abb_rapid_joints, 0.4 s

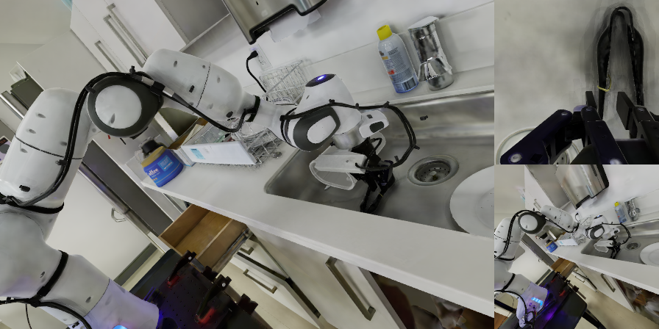R joints -16 64 -3 -83 5 147 -23, 654 -215 -107, -1 1 -100, 0 100 1, 29. Camera 164 -696 443, 38 84 -38, 63 -54 -55
MoveAbsJ [-15.8,63.5,-2.8,-83.0,4.8,147.1,-22.6], vmax, fine, tool0;
g_MoveTo 28.6;

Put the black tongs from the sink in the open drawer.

MoveAbsJ [-15.8,66.6,-2.8,-79.6,4.9,147.0,-22.1], vmax, fine, tool0;
g_MoveTo 28.8;
